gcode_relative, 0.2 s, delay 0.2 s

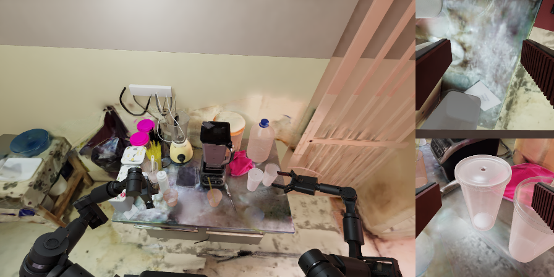R 580 -438 202, 43 79 -43, 88 -47 2, 83. L 420 256 155, 13 1 -99, -97 -22 -13, 67. Camera -73 -65 1228, 68 3 -74, 6 -100 2

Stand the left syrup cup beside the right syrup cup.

T1 G91 G1 X0.0 Y0.0 Z0.0 A0.0 B0.0 C0.0 S84.8
T2 G91 G1 X4.8 Y-25.0 Z-9.5 A0.4 B-0.8 C-8.0 S60.5
